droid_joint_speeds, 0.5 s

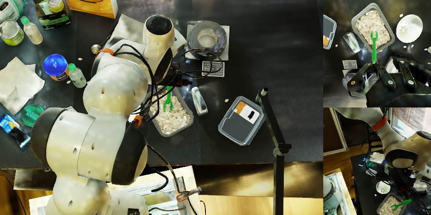R joints -15 5 -16 -139 2 143 -14, 417 -249 192, -2 0 -100, 30 95 0, 41. Camera -74 -152 1450, 29 -6 -96, -22 -98 0

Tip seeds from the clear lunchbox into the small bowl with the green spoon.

[-0.09, 0.27, 0.03, 0.15, 0.16, 0.12, -0.14, 0.53]
